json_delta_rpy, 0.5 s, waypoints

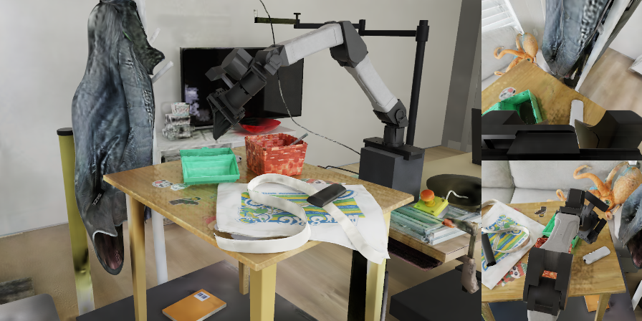R 560 -137 88, 51 -52 -69, -72 -70 0, 55. Camera 1140 924 367, -50 -82 -28, -85 52 0

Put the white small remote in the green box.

{"arm": {"position": {"x": -32.2, "y": -15.2, "z": 16.6}, "rotation": {"roll": 0.9, "pitch": 0.5, "yaw": -7.5}}}
